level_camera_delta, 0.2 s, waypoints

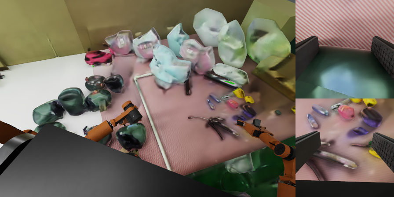R 581 746 395, 24 66 71, 95 0 -33, 73. L -112 863 442, -5 98 21, 97 0 25, 73. Base. Head 20 53. Camera 910, 0 80 61, 100 0 0

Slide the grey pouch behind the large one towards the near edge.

L500500500 B500500500 E499500
